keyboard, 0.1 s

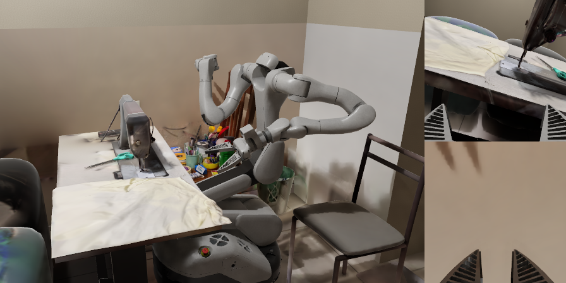R -77 355 2368, -23 15 96, -95 19 -25, 38. L 4 621 1461, -90 32 -30, -39 -30 87, 119. Camera 974, 0 34 94, 100 0 0

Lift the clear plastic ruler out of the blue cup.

R> d10 f5 w4 k2 e1 j1 L> x1
